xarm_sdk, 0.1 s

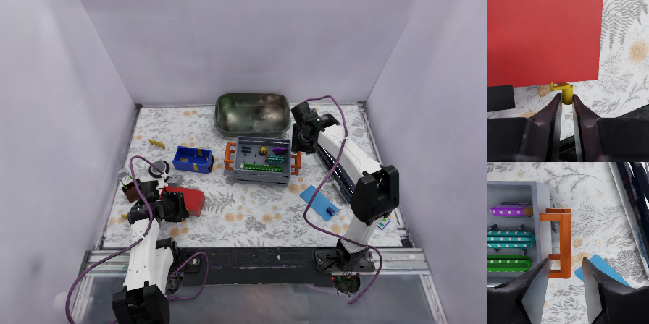R 372 -172 160, 47 -6 -88, -10 -99 1, 39. L 158 263 69, 49 -37 -79, -20 -93 31, 12. Camera -196 38 975, 54 1 -84, 0 -100 -1
right.set_servo_cartesian([372.3, -171.8, 159.7, 179.4, -28.6, -5.6])
right.set_gripper_position(356)
left.set_servo_cartesian([158.0, 262.7, 68.8, 158.6, -32.0, -0.4])
left.set_gripper_position(104)

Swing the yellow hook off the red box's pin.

right.set_servo_cartesian([372.2, -171.8, 159.6, 179.4, -28.5, -5.6])
right.set_gripper_position(354)
left.set_servo_cartesian([165.4, 265.4, 65.4, 170.1, -34.2, -2.8])
left.set_gripper_position(2)
